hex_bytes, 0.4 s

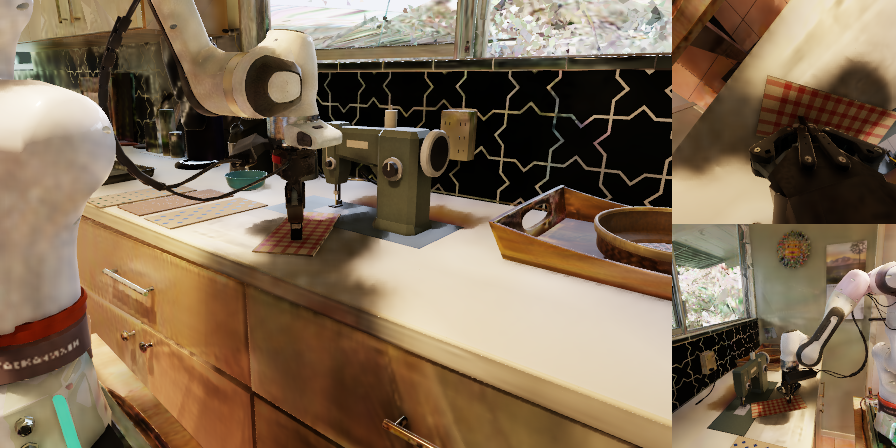R -73 277 843, 0 100 4, -6 -4 100, 0. Camera 293, 0 29 96, 100 0 0

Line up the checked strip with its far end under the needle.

9C99668198017F49E3FFF
